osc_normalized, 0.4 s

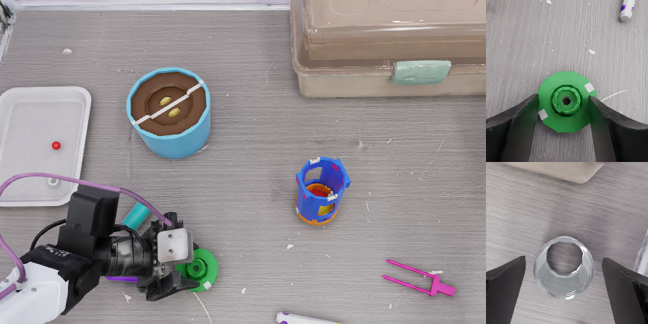R 440 -445 64, 69 18 -70, 26 -97 1, 87. L 197 125 47, 11 -87 -49, -99 -12 -1, 56. Camera 0 8 856, 42 4 -90, 2 -100 -4

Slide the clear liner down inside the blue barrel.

[0.000, -0.003, -0.001, -0.004, 0.001, -0.002, -0.86, -0.003, 0.002, 0.000, 0.000, 0.000, 0.000, -0.21]
